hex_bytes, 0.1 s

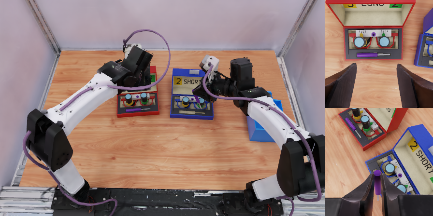R 111 740 535, -79 40 47, 51 1 86, 11. L -111 738 563, -4 73 69, 100 -1 6, 60. Camera 942, -2 85 53, 100 2 0

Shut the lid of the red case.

7D57BF85B8166AE757FEF8877BF8E08237B27FA572
